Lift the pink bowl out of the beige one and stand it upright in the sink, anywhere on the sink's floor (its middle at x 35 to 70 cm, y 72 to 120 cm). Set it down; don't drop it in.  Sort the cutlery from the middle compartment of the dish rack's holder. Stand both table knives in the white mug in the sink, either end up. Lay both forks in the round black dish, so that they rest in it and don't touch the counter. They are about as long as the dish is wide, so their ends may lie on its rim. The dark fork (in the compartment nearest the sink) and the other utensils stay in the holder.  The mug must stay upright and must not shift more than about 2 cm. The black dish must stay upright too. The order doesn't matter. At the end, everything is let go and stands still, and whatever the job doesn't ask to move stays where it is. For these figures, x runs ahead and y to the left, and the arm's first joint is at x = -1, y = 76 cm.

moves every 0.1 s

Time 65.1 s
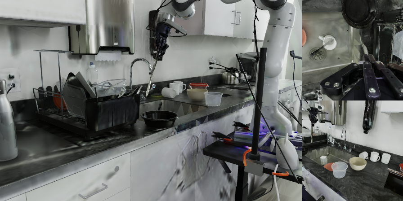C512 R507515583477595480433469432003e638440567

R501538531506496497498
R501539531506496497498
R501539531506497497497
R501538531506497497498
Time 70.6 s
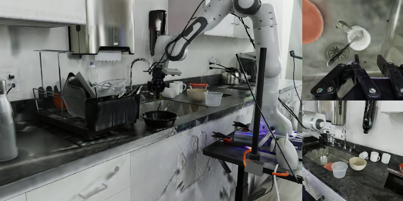C512 R507571604485599498433489427038e614447578

hold
hold
hold
hold
R503476500
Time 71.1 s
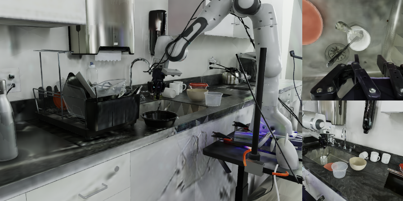C512 R507572604485599498433489427038e614447578

R506454500
R505441488499500502500
R505435473498499504500
R504446460497499505500
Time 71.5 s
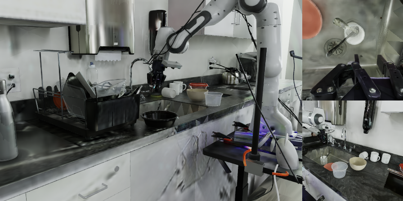C512 R505558601481598499434487426038e621444575

R505459452497500505500
R506472452496500504500
R506478452496500504500
R503478454496500505500
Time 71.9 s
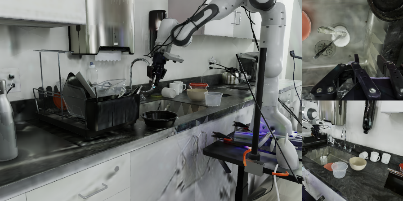C512 R504550589477597498435483426038e627442571

R502478457496500506500
R501477456496500507500
R500476455496500507500
R501477457497500507500
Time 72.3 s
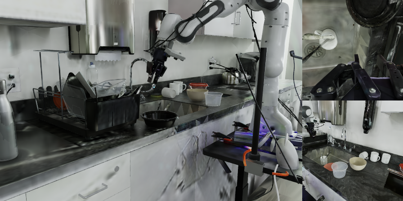C512 R502544575470595495437476426038e632441567

R500476456497500507495
R500476456497501507495
R500477458496501506500
R500477457496500506500
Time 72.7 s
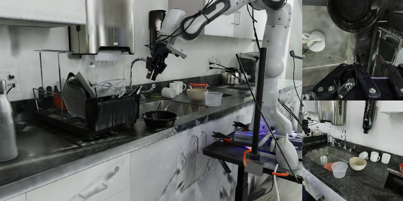C512 R500538563465593494439472426033e635441565

R500477457496500507500
R499478458496500507500
R497480457496500507500
R494481457496500507500
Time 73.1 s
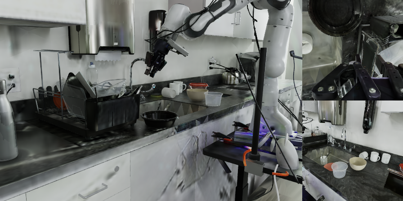C512 R498532549457590491442465427033e637440563

R492483459497500506500
R487487459497500505500
R481490460498500504500
R476492462498500503500
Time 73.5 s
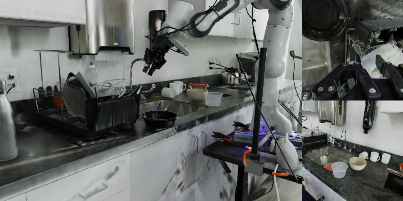C512 R495529537452587489444460427033e636441561

R469497464498500503500
R467501468498500502500
R467503472
R470503476498500501500
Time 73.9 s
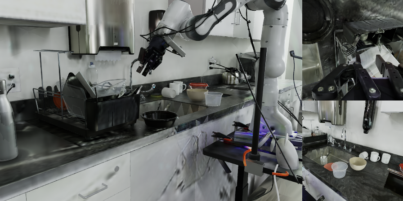C512 R489529528450586489445458428033e630442562

R476502482
R479501485
R482500487499500501500
R484499488
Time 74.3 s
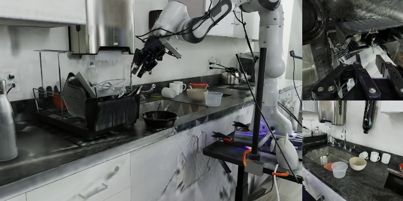C512 R484530524449585488445457428033e624443563

R486499489
R487499490
R487499491
R487500491499499501500
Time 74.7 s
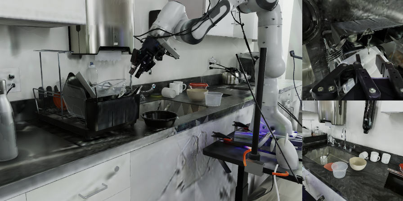C512 R482530521448585488446456428033e621444563

R489500493
R491500495
R493499497
R494499498
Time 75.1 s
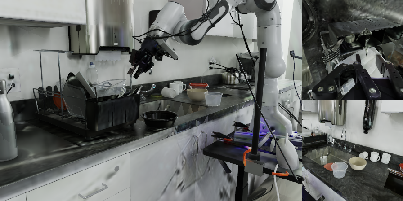C512 R481530520448584487446455428033e620444563

R494498498
R495498498
R495499499
R497500500
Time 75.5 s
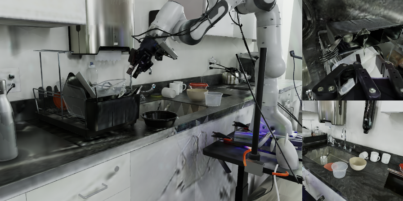C512 R479530519447584486447455428033e619445563

R498501501
R500501502
R501500502
R501500502
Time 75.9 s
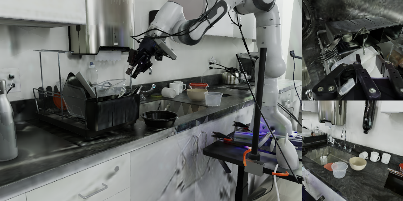C512 R479530519448584486447455428033e618445563

R502500501
R502500501
R502500501
R502499501
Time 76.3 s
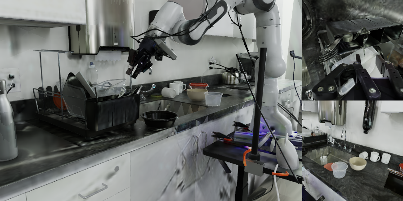C512 R479530519448584486447455428033e618445563

hold
hold
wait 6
R495510498500503498500
R489521495499505497500
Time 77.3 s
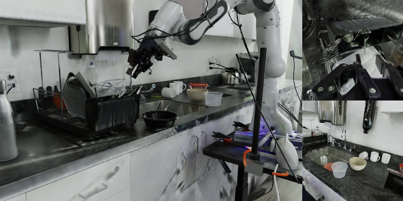C512 R479530520448585488445456429033e618445563

R482529493499504497500
R476535491498502498500
R475534492
R476530492
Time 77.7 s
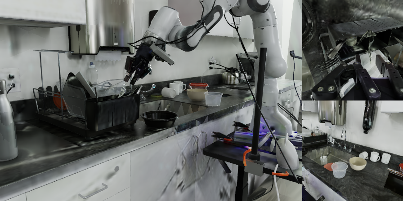C512 R476538519451587490441459430033e612448564

R479522492
R482516491497500502500
R487508492497500502500
R490503493498500502500
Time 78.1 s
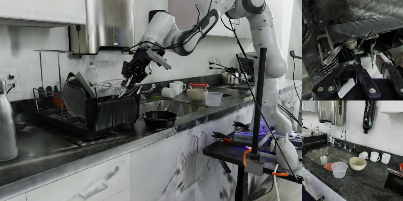C512 R474542518451587490441459431033e608450564

R492501494498499502467
R493501495498499502467
R494502495498499502469
R494503495498499502478
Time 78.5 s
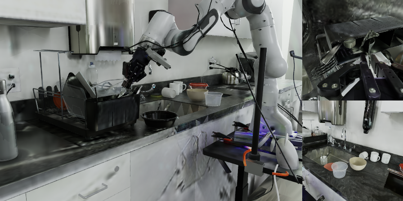C512 R473541518451586489441458431009e608450564

R494503496498499502487
R495505496498499501495
R498509498
R498509499
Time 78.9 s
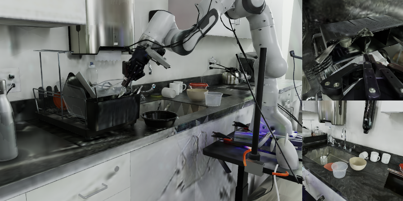C512 R472540517449585488442456431002e608450564

R498509499
R499508500
R500508500
R501508500
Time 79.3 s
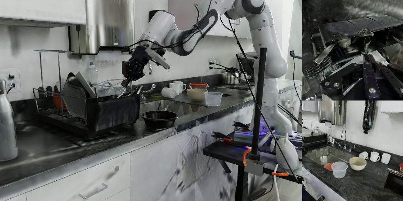C512 R472540517449585488442456431002e607450564

R501508500
R504496504
R507485509
R511464516
R515444521
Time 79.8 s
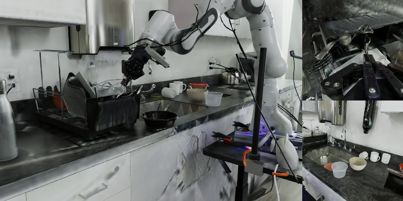C512 R471539519449585487442455432002e608450564

R521426525500500498498
R527415526499501498498
R525435518
R529439521496503496498
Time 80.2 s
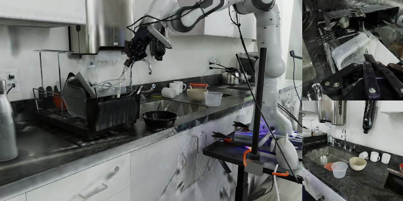C512 R474520527449585487440454434002e619445564

R532443525492506494498
R535453531488509493498
R538461534487511492498
R541477534486511492498
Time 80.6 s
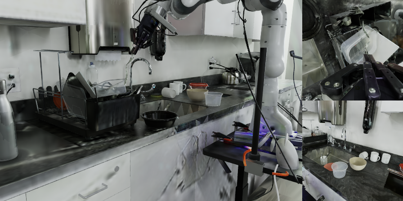C512 R482506537454587483429452448002e629442564

R544491533486512492498
R546501532485512492498
R547505531485512492498
R548505530485512493498
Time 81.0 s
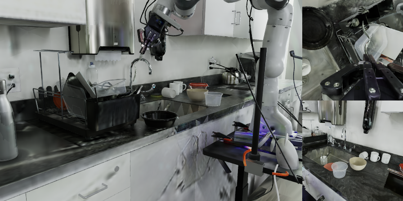C512 R491507548458588476419452467002e637440564

R548503530485512493498
R548502529485512493498
R548502529485511493498
R547504527484512493498
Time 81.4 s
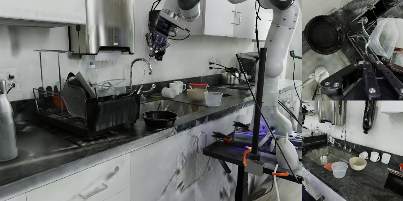C512 R501510558462587470412456484002e644440563

R545506525483513494498
R541514520482514493498
R538521515482515493498
R531530506482515493498
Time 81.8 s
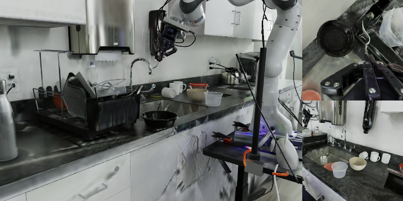C512 R512517568463584460407463507002e649440563

R525535500482515493498
R519538495483515493498
R514539494484515493498
R508535495486514495498
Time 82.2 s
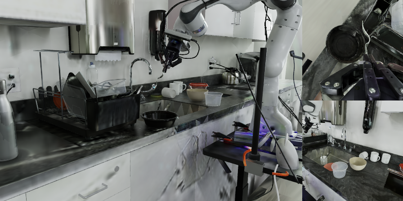C512 R517529568465581452407472522002e649440564

R505536496486514495498
R504537497485515495498
R503535497486514495498
R503535497487513495498
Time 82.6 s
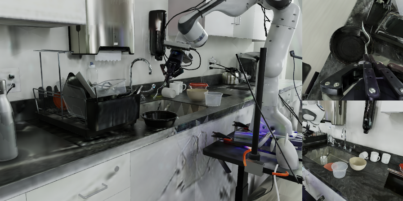C512 R520542567464576446409484538002e644440566

R502532497488512496498
R500528497489511497498
R500523498491509499498
R498513498494506500498
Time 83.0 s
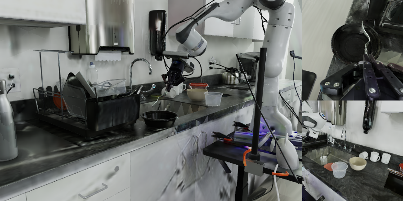C512 R522554566463572442414496551002e638440569

R498508498495505501498
R497505498496504502498
R497505498496504502498
R498505498497504502498
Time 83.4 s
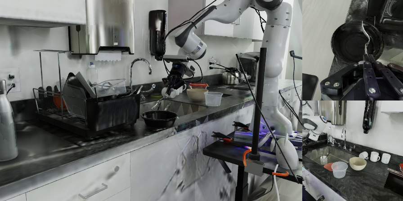C512 R522558566462571440416500554002e635440570

R498505499497504502498
R498504498497504502498
R498504498497503502498
R497502499497503502498
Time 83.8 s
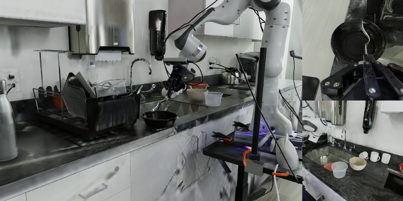C512 R523561566461570440418503557002e633441571

R497500499498502503498
R496497499499501503498
R496495498499501503498
R496493498500501503498
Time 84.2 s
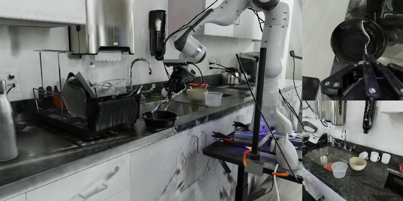C512 R523562566461569439418504557002e632441571

R496493498500501504498
R496493498500501504498
R496493498500501503498
R498494499
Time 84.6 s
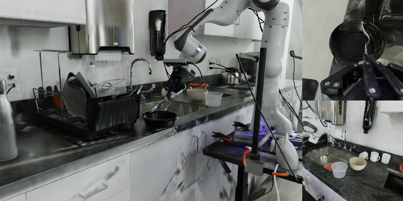C512 R522561566459568439419503558002e632441571

R499495499
R500496500
R501497500
R502499500
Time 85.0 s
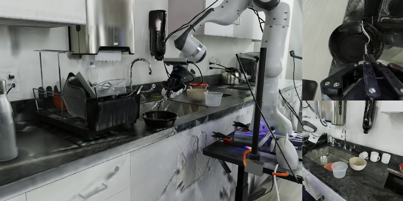C512 R521560566458568440419502558002e633441571

R502500500
R502501500
R502501500
hold
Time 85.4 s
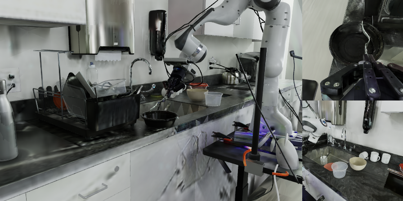C512 R522560566458568440419502558002e633441571

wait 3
R497513497502501499498
R495527494505503498498
R493537491505502498498
R492543489503501498498
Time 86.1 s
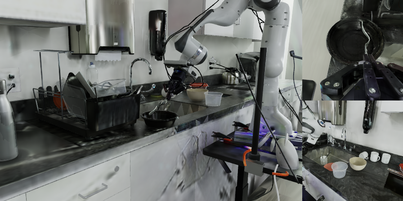C512 R522565565457570444421500561002e631441570

R492540491
R491535495
R490525498
R488517498
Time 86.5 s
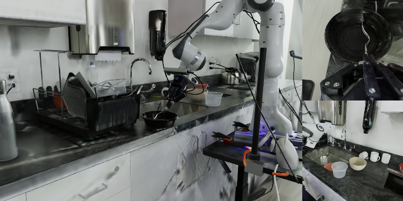C512 R522574563458571444421501561002e625443572

R488510498
R489505498
R490504498500499500526
R491504498500499500526
